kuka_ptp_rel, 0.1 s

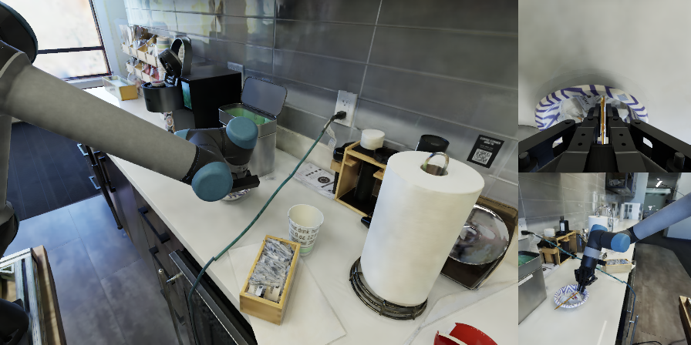R joints -202 -65 102 -123 -62 85, 632 7 48, 14 44 -89, -95 30 1, 6. Camera 234 -574 552, 57 63 -53, 75 -66 2

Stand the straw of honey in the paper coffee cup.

PTP_REL {A1 -0.01, A2 -0.23, A3 -0.19, A4 0.43, A5 0.00, A6 -0.01}
GRIP(0.0)
